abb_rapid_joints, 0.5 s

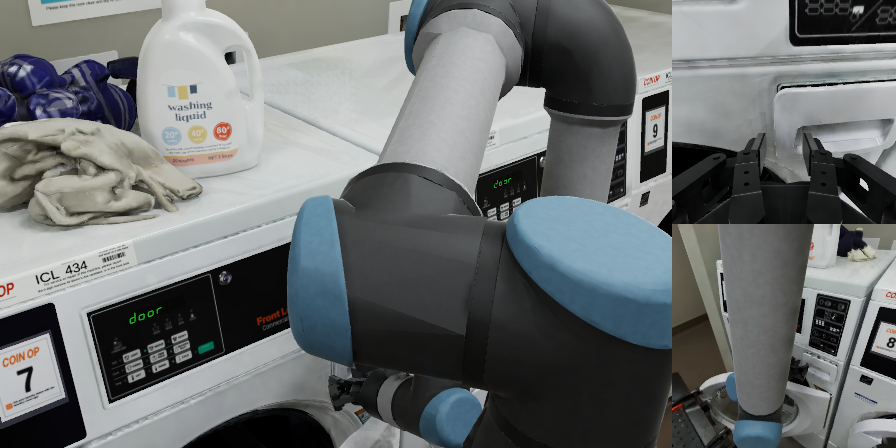R joints -227 -13 110 -63 48 -204, 533 -133 38, 91 0 -42, 0 -100 0, 34. Camera -271 348 797, 77 -44 -46, -50 -87 0
MoveAbsJ [-227.1,-12.7,110.2,-63.3,48.1,-204.4], vmax, fine, tool0;
g_MoveTo 33.8;

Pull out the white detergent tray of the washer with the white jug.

MoveAbsJ [-226.2,-12.4,109.1,-62.9,48.9,-203.8], vmax, fine, tool0;
